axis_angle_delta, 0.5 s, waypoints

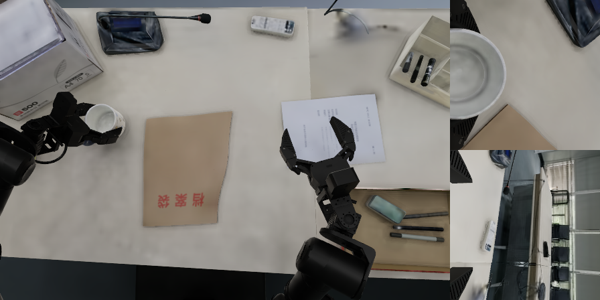R 478 -346 235, 93 25 -28, 26 -97 -1, 108. L 527 214 59, 39 -36 -84, -68 -73 0, 94. Camera 295 -196 977, 15 6 -99, 1 -100 -6

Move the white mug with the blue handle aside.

left position: 3.2 3.9 -2.3; rotation: -0.04 -0.06 1.00 7.9; gripper: 7.5
